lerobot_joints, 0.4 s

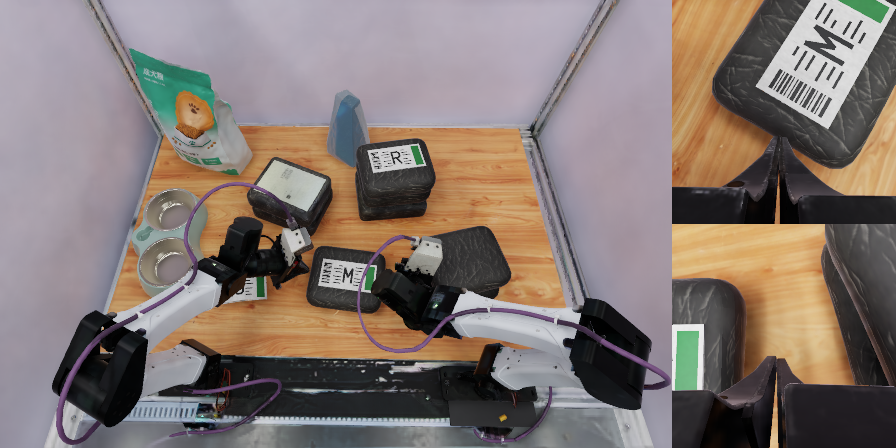R joints 61 70 32 -20 46 60, 214 -126 71, 81 -1 -59, -13 -98 -16, 0. L joints -26 68 29 0 36 24, 233 97 89, 31 -80 -52, -93 -38 2, 0. Camera -156 6 947, 51 2 -86, 2 -100 -1
{"right_j1.pos": 61.3, "right_j2.pos": 69.8, "right_j3.pos": 32.1, "right_j4.pos": -20.0, "right_j5.pos": 45.6, "right_j6.pos": 59.9, "right_grip.pos": 0, "left_j1.pos": -25.8, "left_j2.pos": 67.7, "left_j3.pos": 29.0, "left_j4.pos": -0.5, "left_j5.pos": 35.7, "left_j6.pos": 24.0, "left_grip.pos": 0}

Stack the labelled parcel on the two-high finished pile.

{"right_j1.pos": 57.5, "right_j2.pos": 68.6, "right_j3.pos": 26.5, "right_j4.pos": -8.8, "right_j5.pos": 35.7, "right_j6.pos": 47.5, "right_grip.pos": 0, "left_j1.pos": -23.6, "left_j2.pos": 71.9, "left_j3.pos": 16.6, "left_j4.pos": 26.1, "left_j5.pos": 32.2, "left_j6.pos": 16.2, "left_grip.pos": 0}
